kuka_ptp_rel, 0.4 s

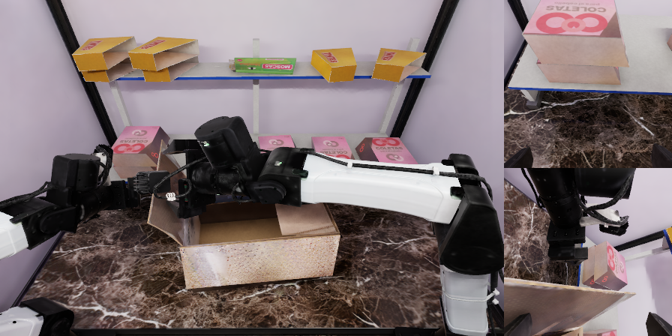R joints 75 114 107 -15 8 -55, 217 166 298, 42 83 -37, 61 4 79, 91. L joints -21 53 36 -17 -18 -15, 306 339 181, 84 1 -54, 4 -100 4, 91. Camera -173 0 653, 76 1 -65, 0 -100 -1

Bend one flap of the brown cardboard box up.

R: PTP_REL {A1 -0.06, A2 -4.39, A3 -7.44, A4 -1.01, A5 2.86, A6 -0.28}
